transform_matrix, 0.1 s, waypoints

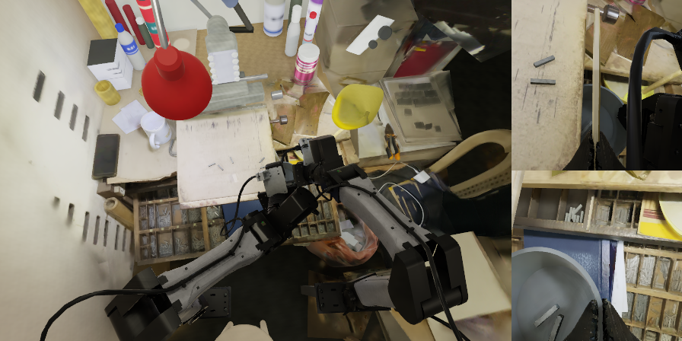R 366 -93 93, 45 29 -84, 25 -95 -20, 6. L 309 -30 164, 83 -13 -55, 8 -94 34, 3. Camera 50 51 842, 40 -2 -92, -4 -100 0
right matrix: 0.857 0.249 0.451 0.366 0.121 -0.948 0.293 -0.093 0.500 -0.197 -0.843 0.093; gripper: 0.006
left matrix: 0.554 0.080 0.828 0.309 0.324 -0.937 -0.126 -0.030 0.766 0.339 -0.546 0.164; gripper: 0.003

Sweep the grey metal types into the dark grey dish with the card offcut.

right matrix: 0.856 0.248 0.454 0.366 0.120 -0.949 0.291 -0.093 0.503 -0.195 -0.842 0.093; gripper: 0.000
left matrix: 0.555 0.090 0.827 0.309 0.319 -0.941 -0.112 -0.028 0.768 0.326 -0.551 0.169; gripper: 0.000
